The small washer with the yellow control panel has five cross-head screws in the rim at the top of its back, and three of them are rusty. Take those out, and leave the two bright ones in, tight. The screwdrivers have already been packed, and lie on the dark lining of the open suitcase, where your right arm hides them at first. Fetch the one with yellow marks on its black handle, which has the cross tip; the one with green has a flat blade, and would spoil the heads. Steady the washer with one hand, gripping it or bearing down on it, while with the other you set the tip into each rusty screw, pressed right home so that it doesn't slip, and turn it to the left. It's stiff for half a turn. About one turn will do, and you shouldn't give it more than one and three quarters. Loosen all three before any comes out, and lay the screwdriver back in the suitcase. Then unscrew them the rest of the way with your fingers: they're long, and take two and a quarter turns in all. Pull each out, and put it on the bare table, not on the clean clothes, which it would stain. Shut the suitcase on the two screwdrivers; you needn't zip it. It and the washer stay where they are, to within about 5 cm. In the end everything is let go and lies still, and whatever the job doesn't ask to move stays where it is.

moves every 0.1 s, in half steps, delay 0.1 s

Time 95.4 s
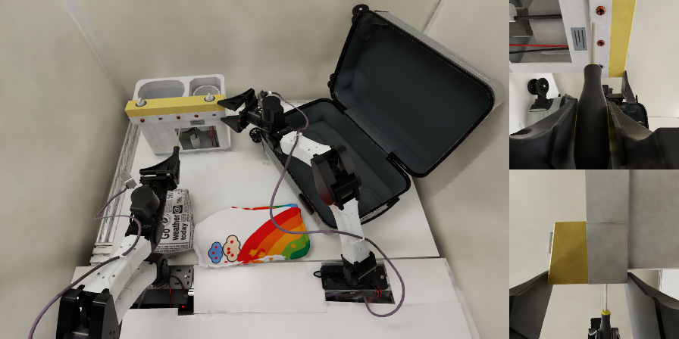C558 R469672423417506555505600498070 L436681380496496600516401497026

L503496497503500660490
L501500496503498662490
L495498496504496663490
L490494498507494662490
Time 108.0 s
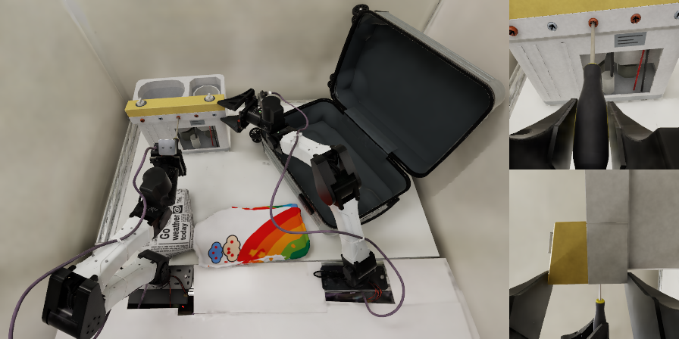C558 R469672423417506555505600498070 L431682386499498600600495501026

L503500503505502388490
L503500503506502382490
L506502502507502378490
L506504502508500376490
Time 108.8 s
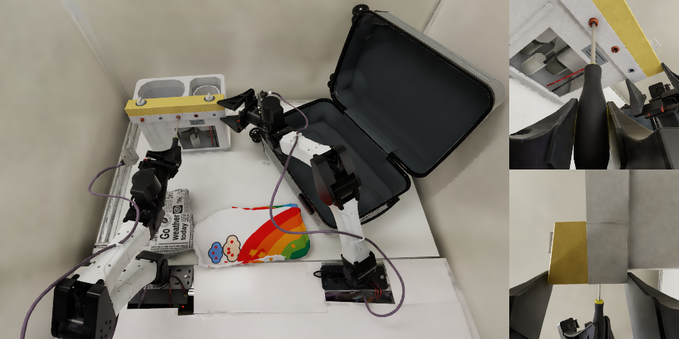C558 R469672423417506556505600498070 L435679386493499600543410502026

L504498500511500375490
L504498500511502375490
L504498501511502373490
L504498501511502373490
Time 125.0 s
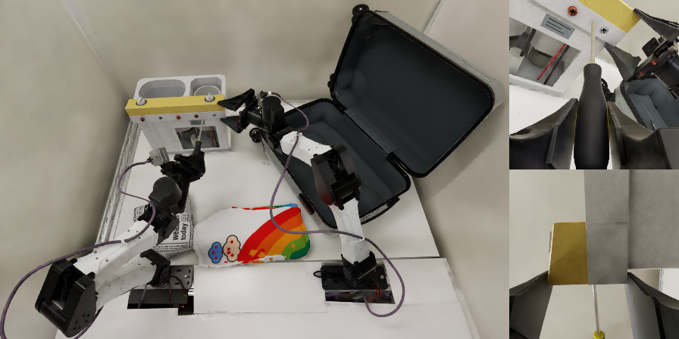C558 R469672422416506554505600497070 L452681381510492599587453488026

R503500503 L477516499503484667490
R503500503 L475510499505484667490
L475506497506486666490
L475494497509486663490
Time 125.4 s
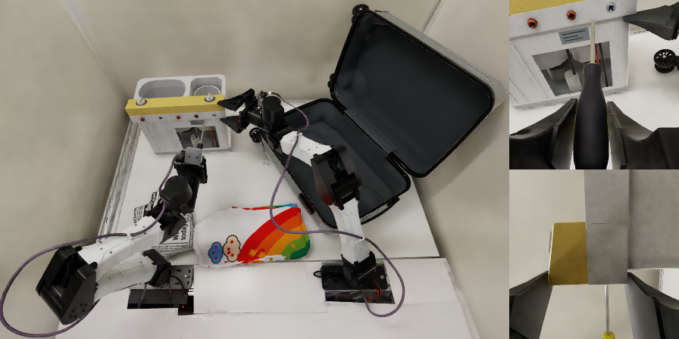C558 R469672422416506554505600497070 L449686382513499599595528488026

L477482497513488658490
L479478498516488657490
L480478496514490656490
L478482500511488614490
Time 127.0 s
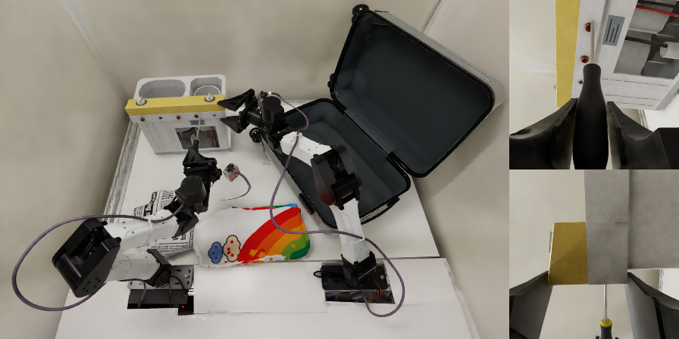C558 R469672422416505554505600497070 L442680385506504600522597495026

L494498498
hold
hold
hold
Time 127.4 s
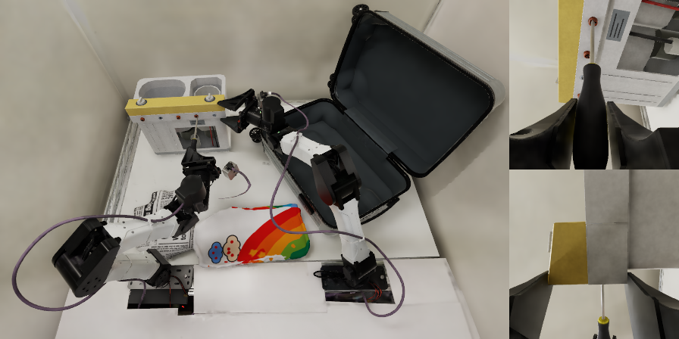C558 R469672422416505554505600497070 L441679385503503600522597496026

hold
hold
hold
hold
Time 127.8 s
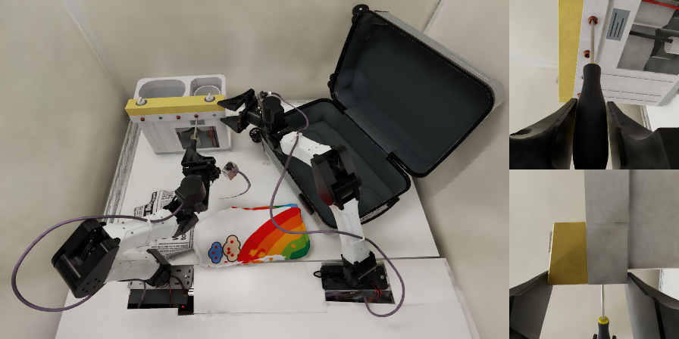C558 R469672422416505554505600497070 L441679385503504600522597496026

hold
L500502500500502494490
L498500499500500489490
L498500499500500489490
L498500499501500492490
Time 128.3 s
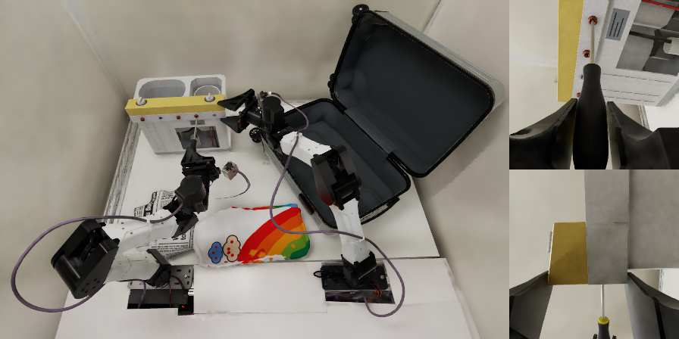C558 R469672422416505554505600497070 L441679384504503600525597496026

L499502502
hold
hold
L500502504
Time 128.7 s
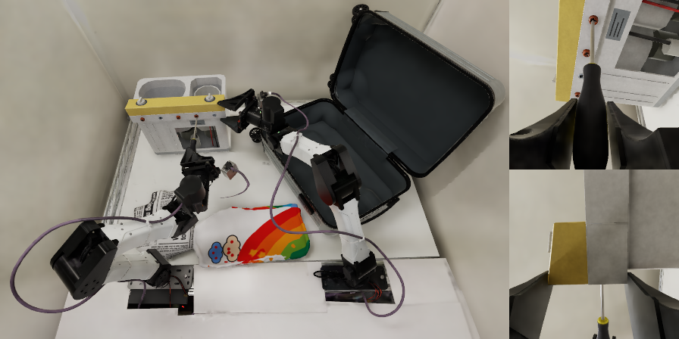C558 R469672422416505554505600497070 L441679384504503600526596496026

L502500507
L502500507
L502500507
L504500506
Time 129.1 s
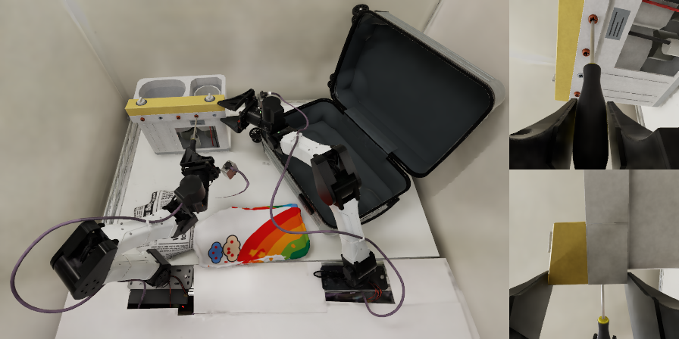C558 R469672422416505554505600497070 L440680385503503600526596496026

L504498506
L504498506
L502498505
L502496505
L501494503
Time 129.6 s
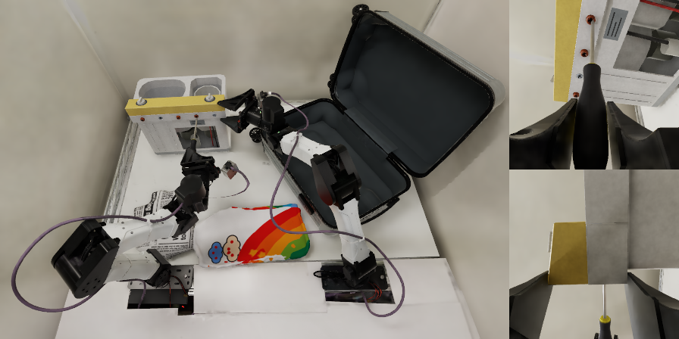C558 R469672422416505554505600497070 L440680385503504600526596495026

L502494501
hold
hold
hold
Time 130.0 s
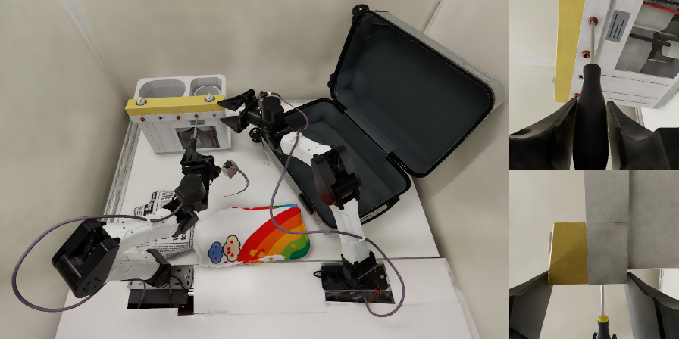C558 R469672422416505554505600497070 L441680385504503600527596496026

hold
L502500505499498502490
L502500512
L502500512
L502498507
L503498503
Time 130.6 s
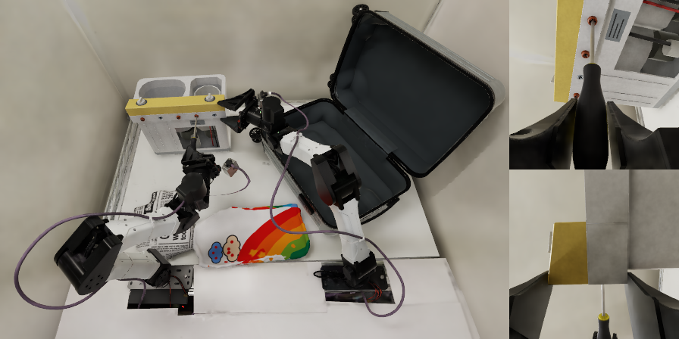C558 R469672422417505555505600497070 L441680386502503600527596496026

hold
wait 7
L503500499500500485490
L503500499500500468490
L503500499499500452490
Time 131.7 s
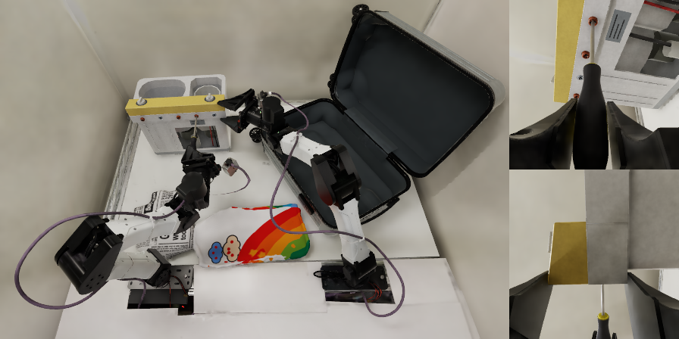C558 R469672422417505555505600497070 L441680387502503600530595497026

L503500497499502444490
L501498496500502440490
L501498496500502435490
L501500496500502435490
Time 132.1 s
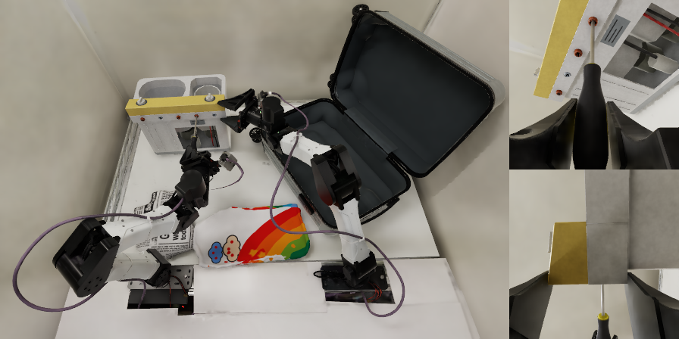C558 R469672423417505555505600497070 L441681387502502600553585497026

L501500496500502434490
L501500496500502435490
L501498496500502435490
L501498496500502418490
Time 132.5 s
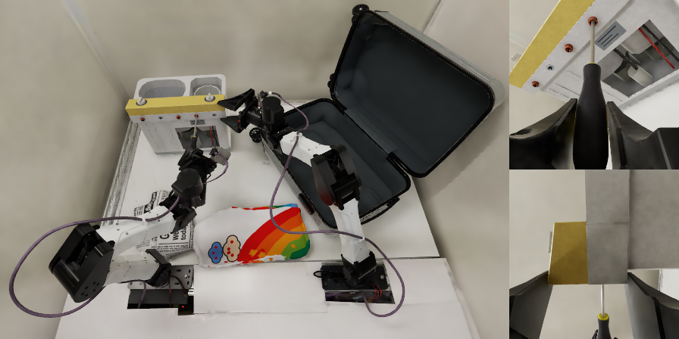C558 R469672423417505555505600497070 L442682387503500600575566498026

L503500497501502399490
L503500497502502385490
L503500497501500378490
L503500497502500374490
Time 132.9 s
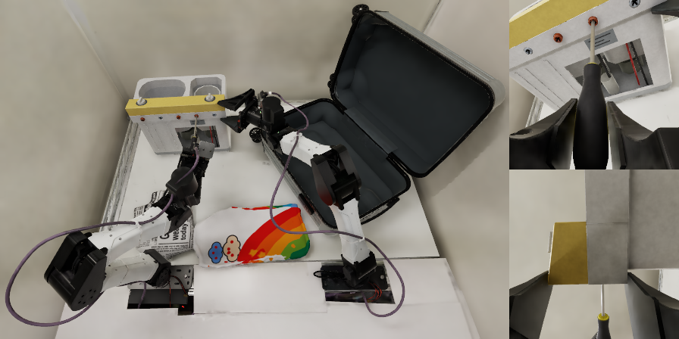C558 R469672423417505555505600497070 L444683387502498600597525498026

L503500497501500371490
L501502496502500370490
L501504496505500369490
R497500497 L500504496505500369490
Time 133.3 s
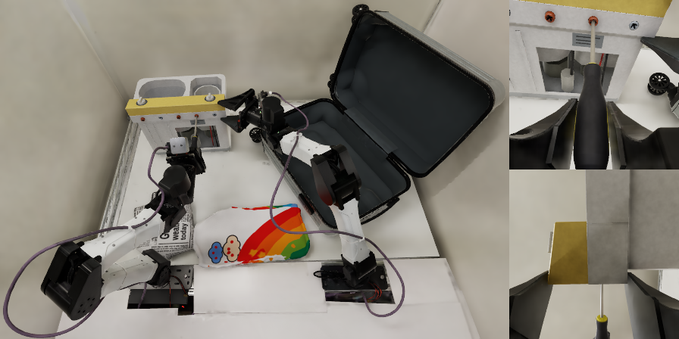C558 R469672423417505556505600498070 L448682387500498600595468499026

R497500497 L500504496505500367490
R497500497 L500504496505500367490
L500506496505500367490
L499506497505500369490
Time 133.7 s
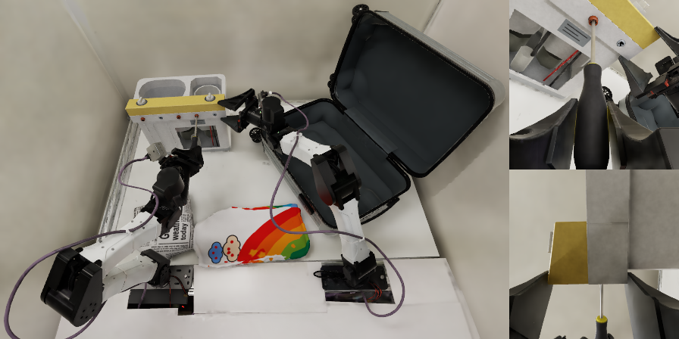C558 R469672423417505556505600498070 L450680387497497600560420499026

L499504497505500369490
L499504497505500369490
L497504497505500369490
L497504497505500369490
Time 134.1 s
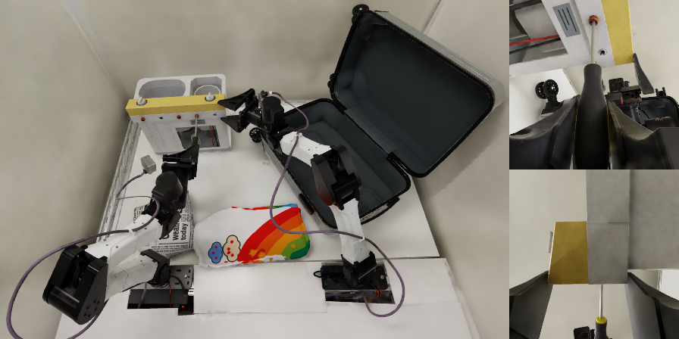C558 R469672423418505556505600498070 L451678387494498600505400498026

L495504496503500368490
R497500497 L492506477504502403490
R498500495 L488510459504504435490
R498500495 L486516438506506464490
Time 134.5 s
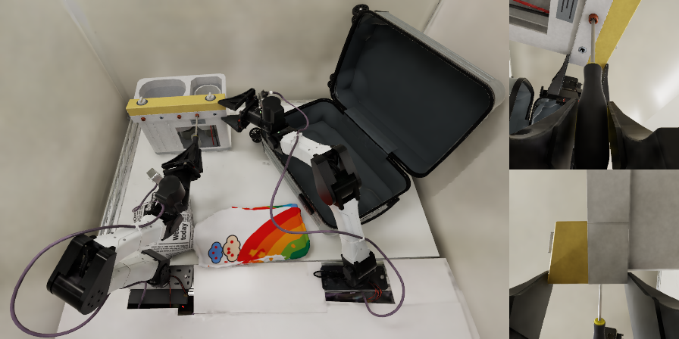C558 R469672423418505557506600499070 L451675386494499600457410496026

R498500495 L483520424507506477490
R498500495497498503517 L487520441506502535490
R497500497497498503517 L491526464502498589490
R497500497497498503516 L494534487496492636490
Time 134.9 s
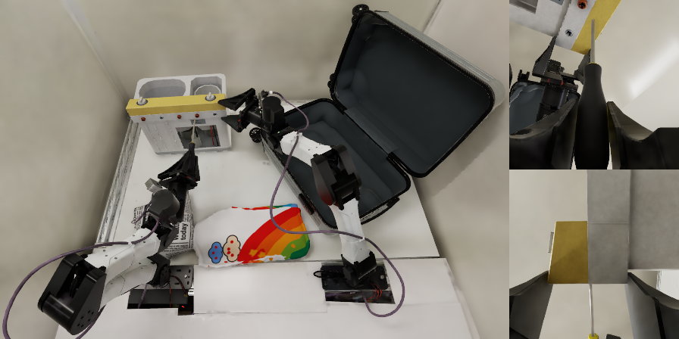C558 R469670422416503555506600504085 L449671377498489599457410489026

R502508505486504503500 L498552495489488663490
R520516497481506503500 L497552503490484668490
R532514489481506503500 L495548502491486660490
R537516482483506504500 L493548502491486638490
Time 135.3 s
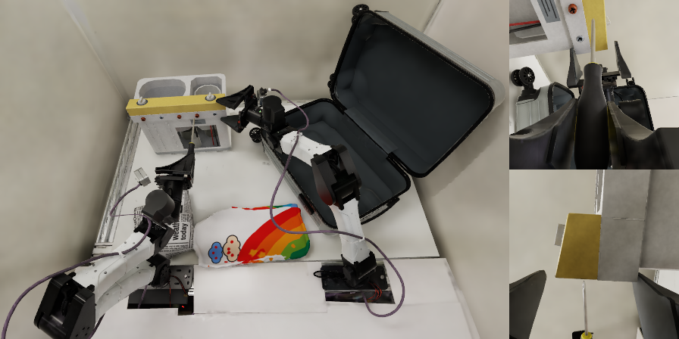C558 R469670421416503554507600505086 L450675377501487599525404487026

R538512481483506504500 L490546498490488617490
R539508489487506506500 L488538497492488596490
R537512493485506505500 L484532498493488579490
R536516497485506505500 L484526498492488568490
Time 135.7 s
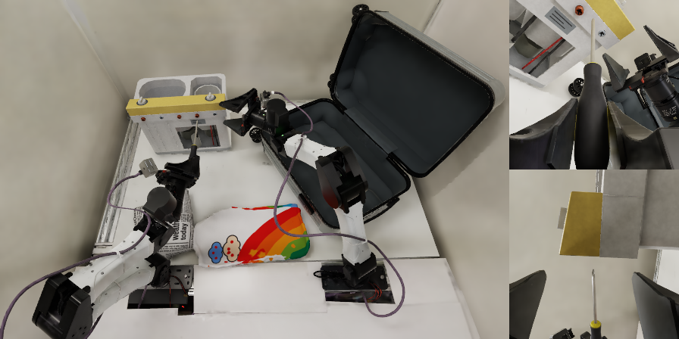C558 R472669417415502553506600505086 L450680377505488599565425488026

R534520496484506502500 L484524498493488562490
R530520495484506502500 L486522499494488558490
R530518495484506502500 L486524499493488555490
R527518498483506504500 L486526499494490543490
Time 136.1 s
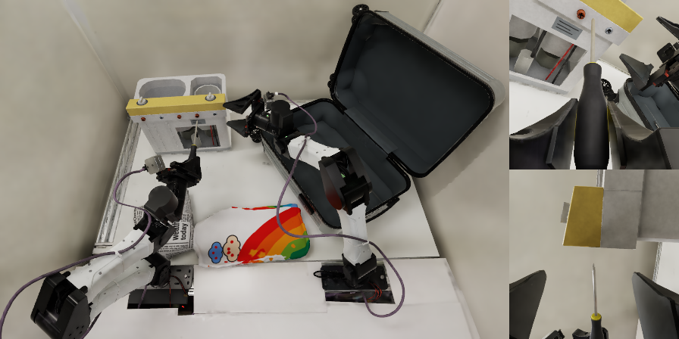C558 R475669416415502553506600505086 L449680377506488599581443488026

R523518503483506504500 L486522499495488578490
R519520505484508502500 L486522499496486614490
R517524507482508502500 L487520499498484647490
R517524507482508502500 L483518500501482666490
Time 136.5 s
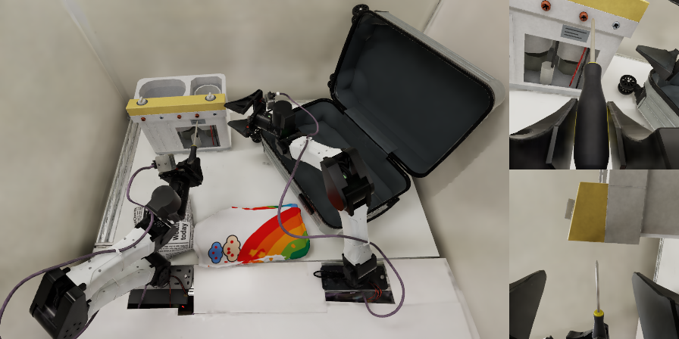C558 R476668415415502553506600506086 L449682377510490599597479489026

R517524507482506502500 L475514499501482627490
R515522506484506502500 L471504497502484582490
R512516507488506502500 L469494496503486542490
R507512505491504501500 L475490497503488520490
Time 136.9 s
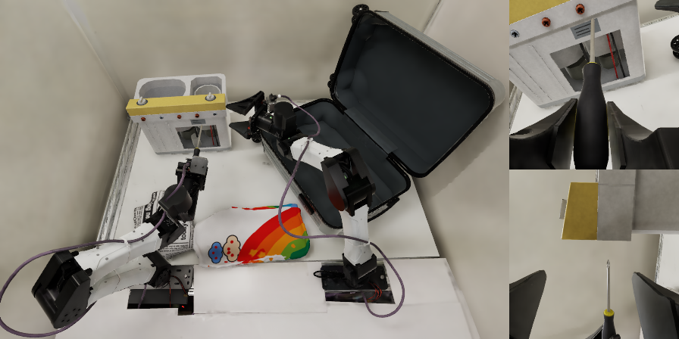C558 R477671415416504554505600500086 L446685377511496599595529491026

R502506505 L481492495502490512490
L485492494502492505490
L487496495501494503490
L493500497
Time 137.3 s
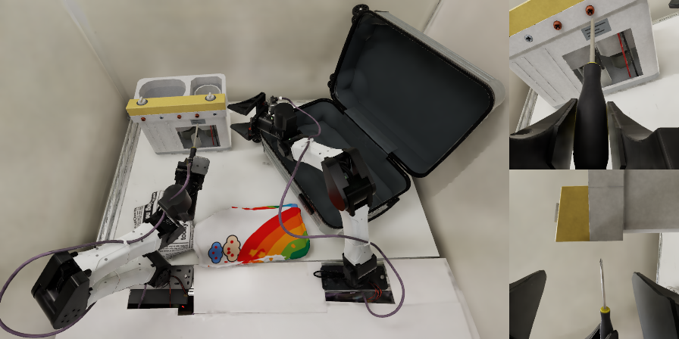C558 R478672416416505555504600498086 L443684377507495600594534495026

L499504497
L501506498
L503506499
R498496499 L502506501
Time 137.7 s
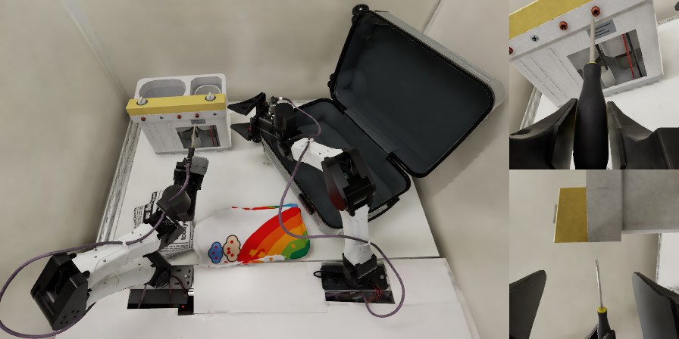C558 R478672416417505555505600497086 L443683377506494600594534496026

R498496499 L502506501
R498496499 L502506501
R500496500 L502506501
R500496500 L500506500
R500496500 L500506500
R501494496510496487489 L500506500
R504490491517494472489 L500506500
R505486487526490461482 L500506500
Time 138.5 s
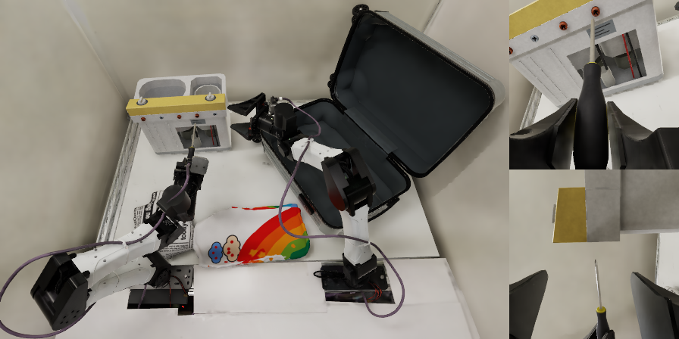C558 R478672416417508555508600498076 L443683377506494600594534496026

R507482483531486454489 L500506500
R508488480534484451484 L500504500
R507502477531482448491 L502504501
R508518473529480447489 L503504499
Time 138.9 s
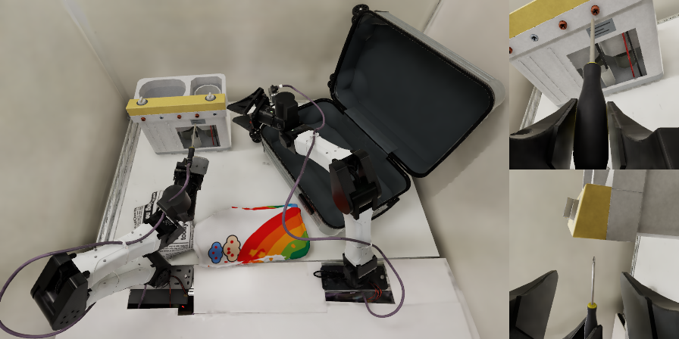C558 R479665414417515553527595515057 L443684377506495600594534496026

R510522474528478446494
R511524472528476446494
R512520470529474449500
R513518467529472449500
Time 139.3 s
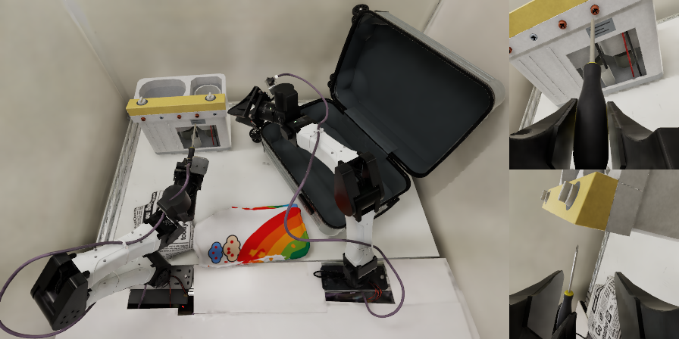C558 R479666412418527550546583530050 L443684377506495600594534496026

R515516463528470451500
R514516460528466451500
R514516458529464453500
R513518456528462455500
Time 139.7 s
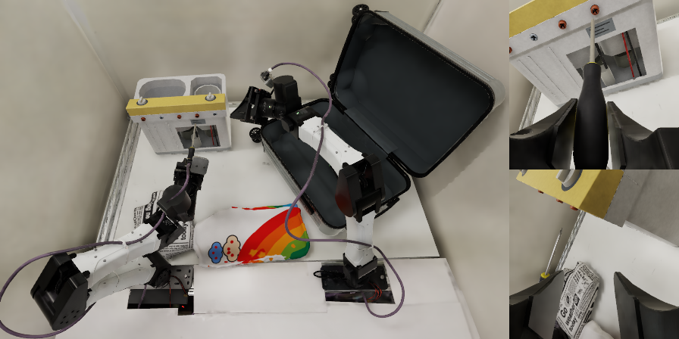C558 R482665408420538546558566547050 L443684377506495600594534496026

R511522455526460456500
R510522452526460456500 L512504496505506515490
R508520452527458459500 L524506494511514528490
R508528452525456458500 L534506490516520541490
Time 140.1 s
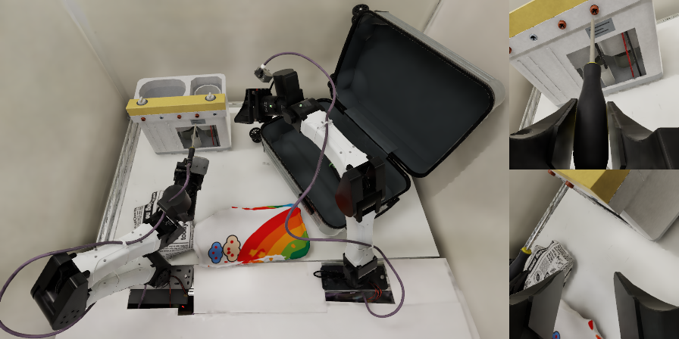C558 R485663405422547541561546564050 L444684377509495599593537494026

R506534451522454459500 L537504489520524549490
R505532450522452461500 L537492489523526550490
R504538452521450463500 L539484489528526550490
R504548452519450462500 L539484488528528550490
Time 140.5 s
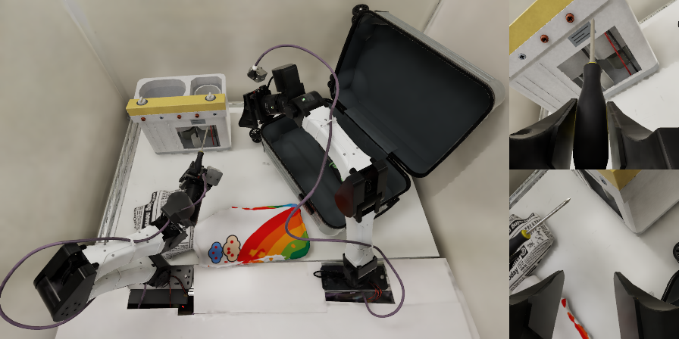C558 R487661399424554536555524580050 L449687376522493597581557486026

R501554453517448464500 L542486486527528552490
R499558454515446463500 L542486486527528552490
R498558456514446465500 L542486486529528552490
R497564454511444466500 L544490487529528552490
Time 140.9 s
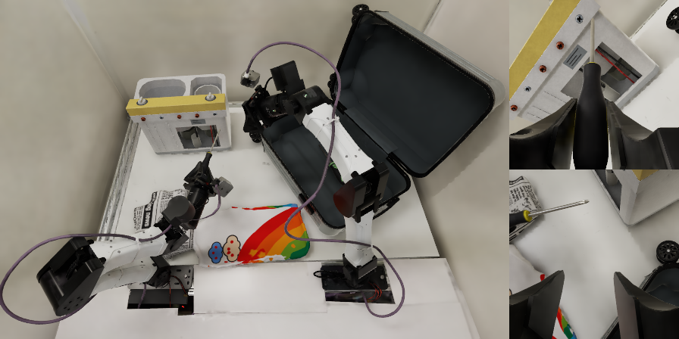C558 R489661394427561530540503591050 L454686375537492592562576481026

R498568452509444467500 L542492486529528552490
R496566451510444470500 L544490487528530550490
R496564451509442471500 L542490486528530550490
R494562450508442473500 L541492488528530550490
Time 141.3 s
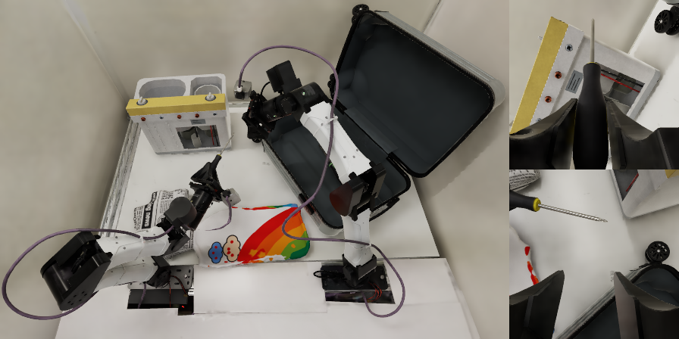C558 R491664388430568522519488597050 L461686375552494585540590481026

R492558450510440476500 L540498492526528553490
R490558449509440478500 L538502496525526555490
R488562448506438479500 L540504496525526555490
R488558448505438481500 L541502499525526555490
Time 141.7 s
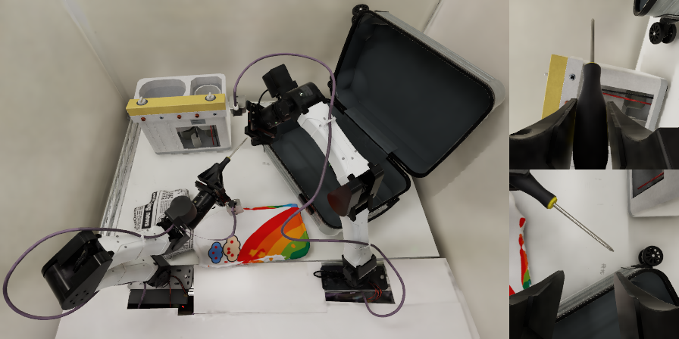C558 R493666383434574514494476597050 L467686374564501576516598486026

R486558447507438483500 L542496502526528553490
R486560447504440484500 L542486504528526550490
R484560448499444487500 L539482505525524544490
R488558450496452488500 L535484503523520539490
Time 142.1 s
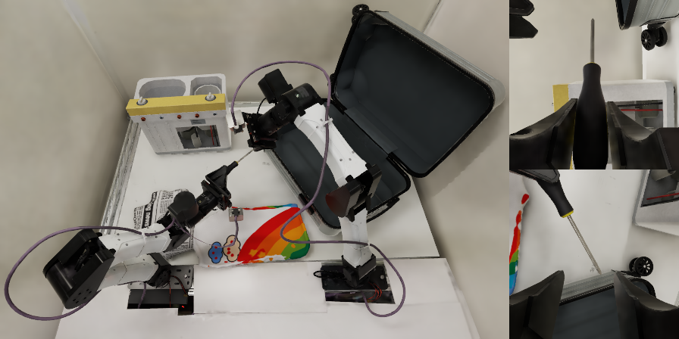C558 R493668378437577506468467589050 L472687373573511568491599494026

R488554459491464490500 L525486503517514528490
R488552461488468491500 L519486505516512524490
R488548461488470491500 L519486507515510521490
R488550459488468491500 L520482510517512522490
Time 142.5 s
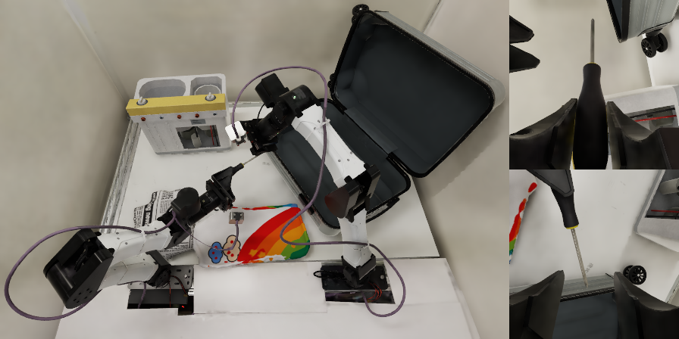C558 R493670376439579502456464582050 L476688373576517563478598499026

R486550458488468491500 L522480509516512524490
R489550461488472493500 L516478508516510519490
R490548466483480493500 L512478507514506514490
R492546471481486493500 L506480507510504508490
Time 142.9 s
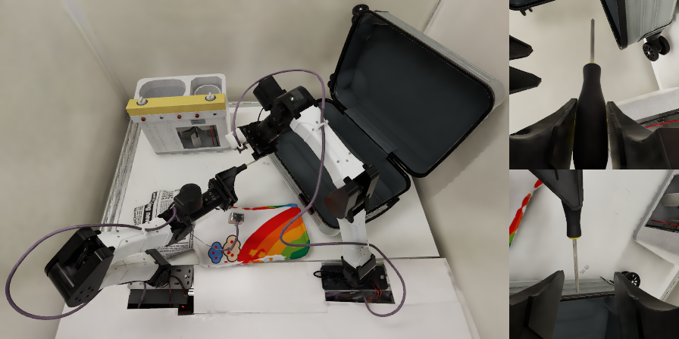C558 R493671374441581498447463576050 L479688373577522559469595504026

R491538473483490495500 L503478508509502504490
R491536475483490495500 L503474510510500502490
R488536476482492497500 L503470510511500500490
R490534477482494497500 L503472510509500499490
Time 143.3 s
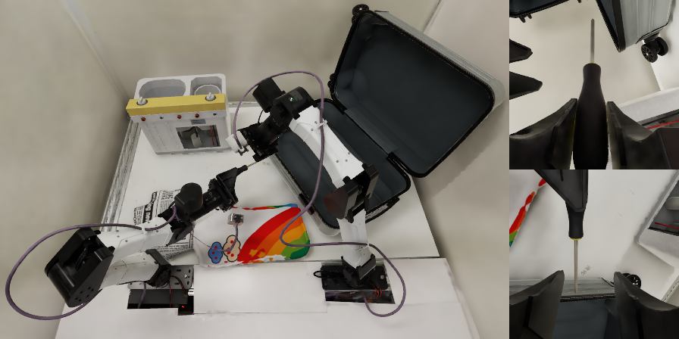C558 R493672372442581496444464575050 L479688373577523559467594506026

R491532484484496498500 L502482507
R495524491488498497500 L499492504
R499512497
hold
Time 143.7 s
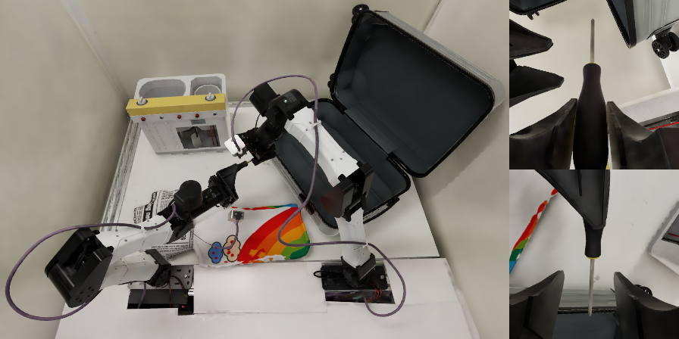C558 R492677370443582488442471576050 L479685374577521560468594509026

R500494500
R499492502
R501492503
R501492503
R501492503
R499492502
R499492502
R499492502
R501492503
R501494503
